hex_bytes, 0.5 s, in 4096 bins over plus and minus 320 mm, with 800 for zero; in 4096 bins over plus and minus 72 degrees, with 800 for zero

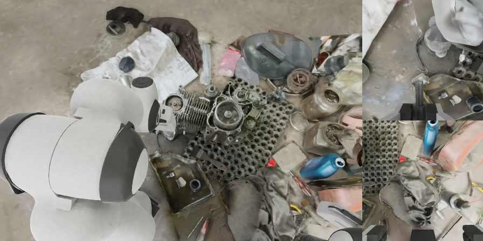R 443 668 -81, 1 100 0, 82 -1 -57, 77. L -121 898 263, 1 95 -30, 99 -6 -15, 14. Camera 1113, 0 95 33, 100 0 0

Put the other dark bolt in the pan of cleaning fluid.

80080080080080080001D693A4FA228DB7F2A2AFFF
